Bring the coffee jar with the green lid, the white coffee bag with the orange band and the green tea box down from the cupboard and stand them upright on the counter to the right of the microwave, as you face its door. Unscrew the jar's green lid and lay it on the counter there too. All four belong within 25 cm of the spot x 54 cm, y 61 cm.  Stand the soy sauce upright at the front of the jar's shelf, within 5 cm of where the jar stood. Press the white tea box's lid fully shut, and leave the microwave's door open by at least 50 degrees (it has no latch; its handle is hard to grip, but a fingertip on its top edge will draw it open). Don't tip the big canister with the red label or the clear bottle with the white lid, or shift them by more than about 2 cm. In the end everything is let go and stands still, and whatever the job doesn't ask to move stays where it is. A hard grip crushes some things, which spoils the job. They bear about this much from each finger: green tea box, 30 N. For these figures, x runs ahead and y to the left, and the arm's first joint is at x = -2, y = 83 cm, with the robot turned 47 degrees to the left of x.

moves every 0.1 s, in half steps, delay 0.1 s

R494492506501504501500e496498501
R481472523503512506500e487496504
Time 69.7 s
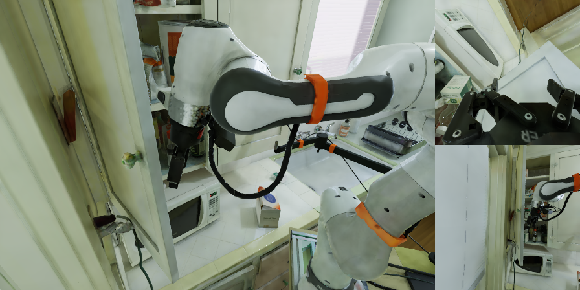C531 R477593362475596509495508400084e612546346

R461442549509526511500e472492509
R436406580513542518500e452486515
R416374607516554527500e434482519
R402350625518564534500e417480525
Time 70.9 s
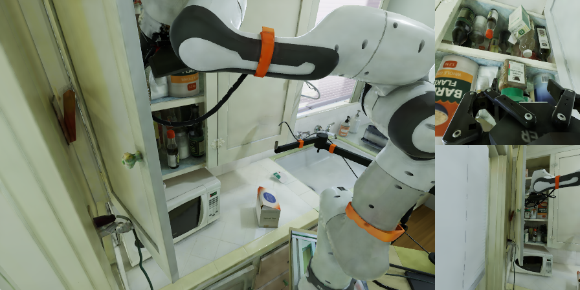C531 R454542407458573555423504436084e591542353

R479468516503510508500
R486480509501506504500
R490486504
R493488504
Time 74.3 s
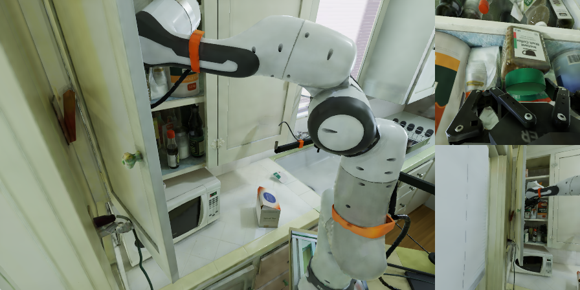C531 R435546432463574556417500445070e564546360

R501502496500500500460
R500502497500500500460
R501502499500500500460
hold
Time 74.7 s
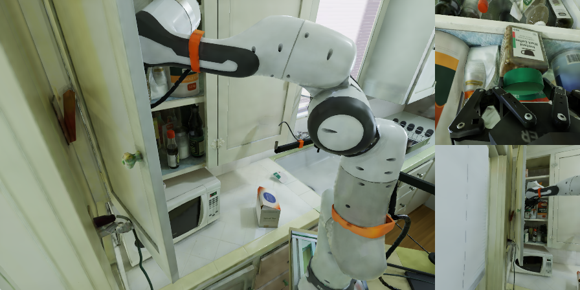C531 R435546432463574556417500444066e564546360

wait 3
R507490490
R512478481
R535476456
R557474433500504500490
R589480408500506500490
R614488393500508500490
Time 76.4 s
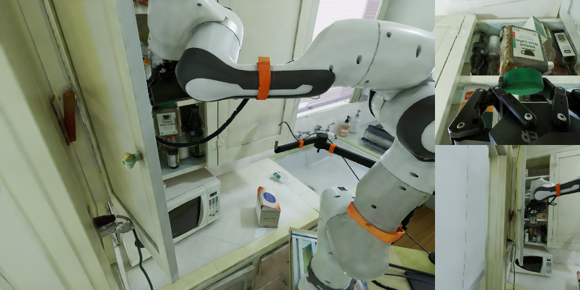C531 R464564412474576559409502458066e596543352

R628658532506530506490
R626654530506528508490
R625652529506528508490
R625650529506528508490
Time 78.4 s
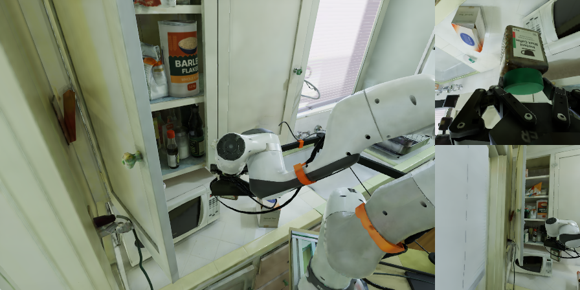C531 R514639426504575566400501504066e616548341

R503496497
R501500496
hold
hold
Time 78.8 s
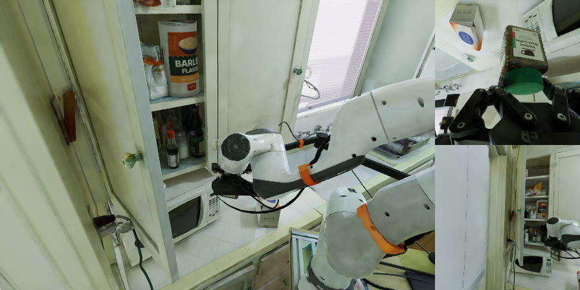C531 R515638426502574567400499503066e618549341

R497502500
R497502500
R497500500
hold
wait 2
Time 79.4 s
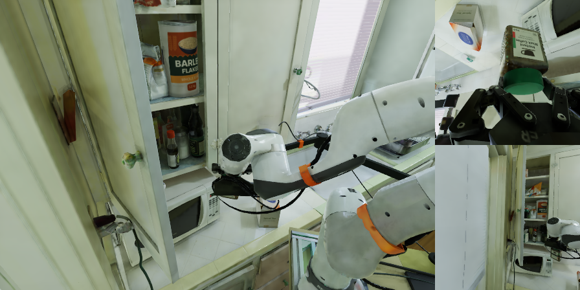C531 R515638426501574567400499503066e618549341

hold
R501518501500512497490
R504538501500522497490
R513574501500540497490
R517604500500556494490
R521632501500570494490
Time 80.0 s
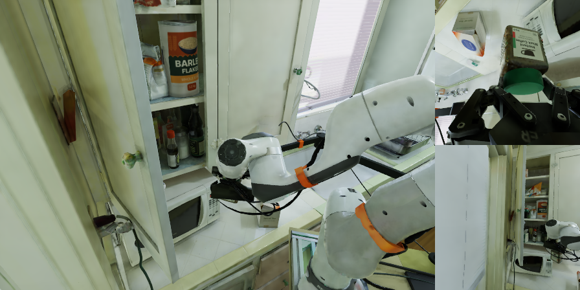C531 R516645425507575566401497514066e613547343

R521652504498580493490
R520668505498586493490
R517678505497588492490
R514682505497582492490
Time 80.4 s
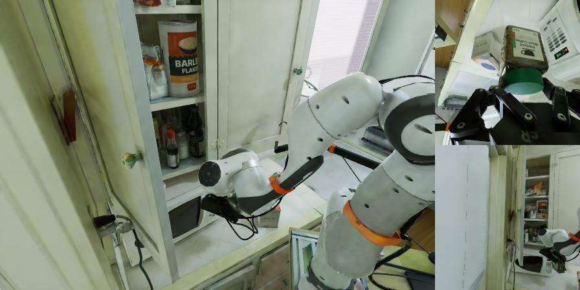C531 R521665424530575559413497549066e590543351

R511684505497576492490
R509666506497558492490
R504650504497544494490
R499630501497528497490
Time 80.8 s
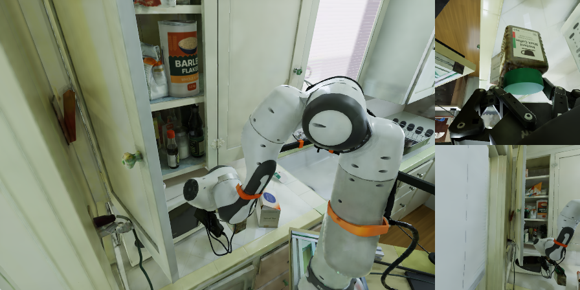C531 R524690425549574546433498575066e562548365

R497614500496518499490
R497588500496510499490
R499566501499506499490
R499546504
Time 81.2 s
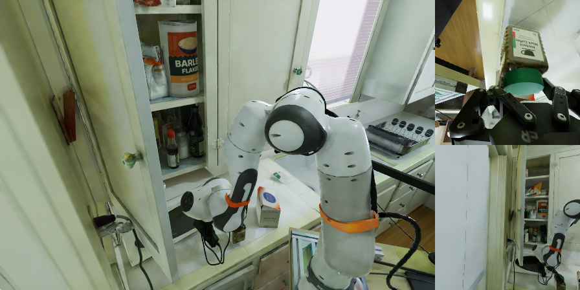C531 R524706424553574541440499580066e548556372

R500534503e468522502
R501528501e472518495
R503524500
R501518496
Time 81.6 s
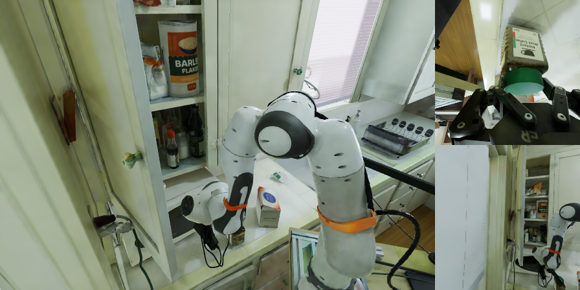C531 R523710425553574541440499580066e544559373

R501514493
R503510494
R503508494
R506508494
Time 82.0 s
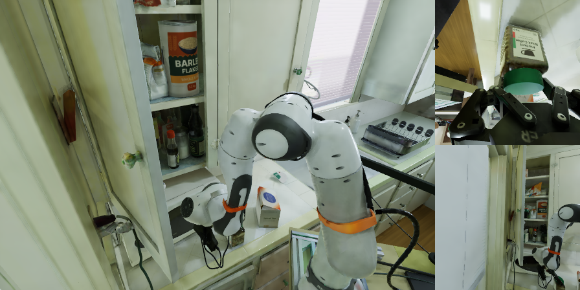C531 R523712425553574541440499580066e542560373

R506508494
R504508493
R503506494
R501504496
R500502497
R500502497
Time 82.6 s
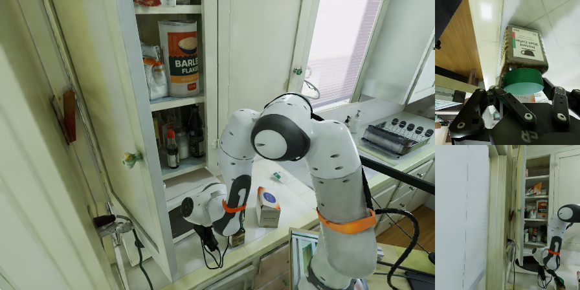C531 R524712425554574540441499581066e542560373

hold
R500502497499500499518
R500502497499500499518
R500502497499500499518
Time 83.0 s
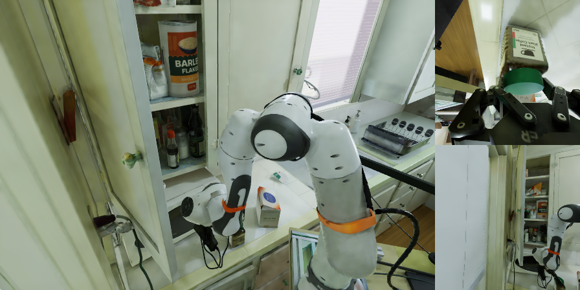C531 R524712425554574540442499581069e542560373

R500502497499498499513
R501500501499498499505
hold
R500498503
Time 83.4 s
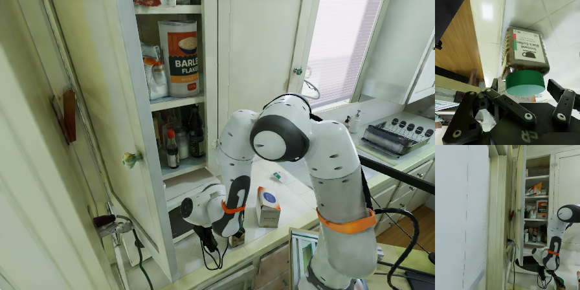C531 R524713424554574540441500581084e541560373

R500498503
R501498501
R503498503
R503498503
R503498503
R501498501496504507500
R500498500489506514500
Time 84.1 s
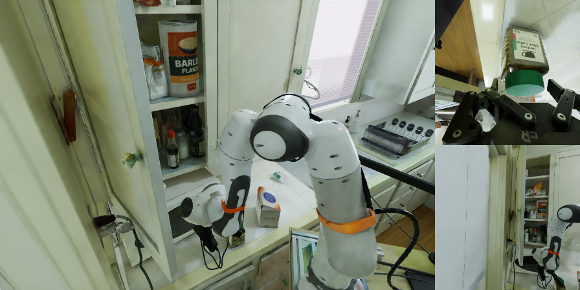C531 R523713425554574539441500581084e542560373

R497500497479510530500
R497496494472512543500
R503490491467516554500
R507484487463518561500
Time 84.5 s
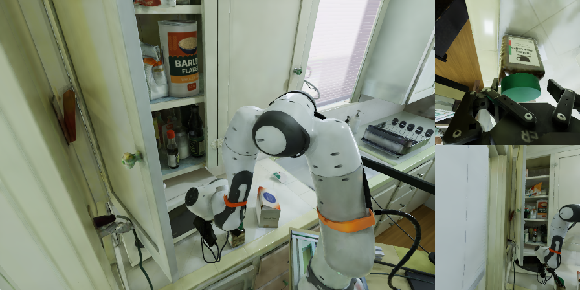C531 R522715426546584529445501584084e546559376

R508482486466518561500
R507480484470516560500
R504482479477514553500
R501484476481510546500
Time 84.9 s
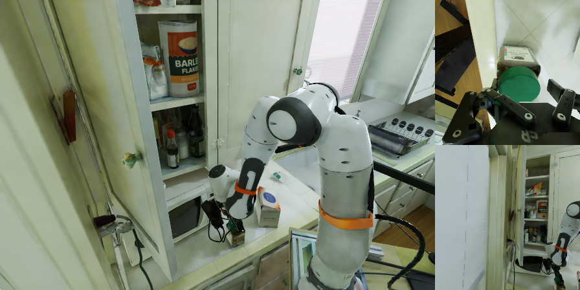C531 R522715427520598508454502589084e556555381

R501484479488508533500
R502486480492506526500
R503486483496504516500
R504486484500502508500
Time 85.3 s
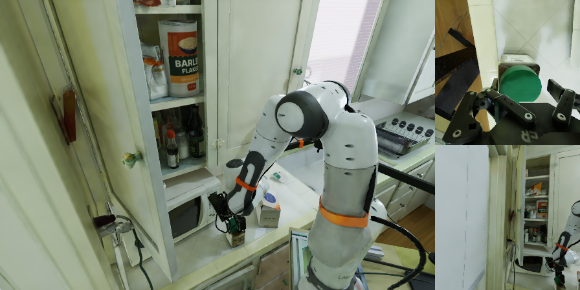C531 R521715426503600500457502590084e562553383

R505486486
R503488486
R503488486
R505488489
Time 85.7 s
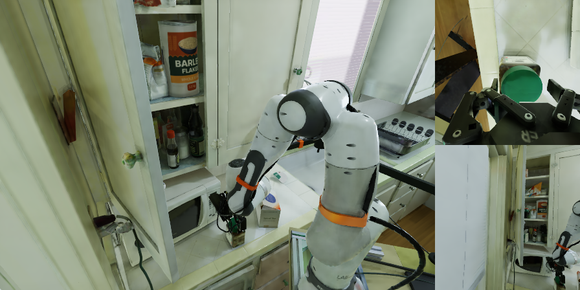C531 R521714425501600499457501590084e563553383

R504490493
R503494497
hold
hold
